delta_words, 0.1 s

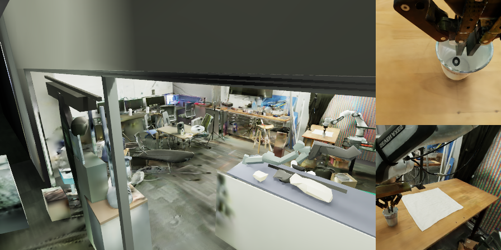R 2976 1369 3941, 0 100 0, 68 0 73, 8. Camera 1471, 0 29 96, 100 0 0

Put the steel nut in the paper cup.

R left 1 down 16 tipaway 0 close 8
